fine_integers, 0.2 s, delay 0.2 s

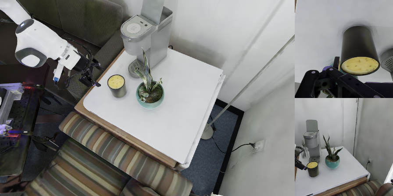R 523 97 130, 51 -6 -86, 13 99 0, 88. Camera 712 -356 778, 4 45 -89, 100 -8 0
52322,9750,13009,1639,25947,-430,8760

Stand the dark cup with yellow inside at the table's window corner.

54006,9431,9689,1645,25968,-437,8796
